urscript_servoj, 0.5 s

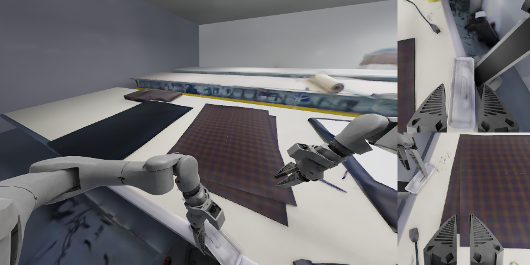R joints -112 -81 59 -120 23 -36 71, 357 -335 141, 12 36 -92, 95 -31 0, 39. L joints -4 50 86 -149 4 53 -70, 183 -14 55, -25 -29 -92, -76 65 0, 110. Base. Camera 53 26 633, 82 2 -57, 1 -100 -2
servoj([-1.9526, -1.4107, 1.0280, -2.0951, 0.4088, -0.6295, 1.2477]) # right
rq_move(172) # right
servoj([-0.0681, 0.8787, 1.4961, -2.6091, 0.0612, 0.9320, -1.2269]) # left
rq_move(21) # left
set_base([0.000, 0.000, 0.0000])

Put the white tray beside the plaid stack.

servoj([-1.9562, -1.4093, 1.0313, -2.0951, 0.4044, -0.6294, 1.2507]) # right
rq_move(173) # right
servoj([-0.0608, 0.8728, 1.5188, -2.5883, 0.0626, 0.9225, -1.2102]) # left
set_base([0.000, 0.000, -0.0002])
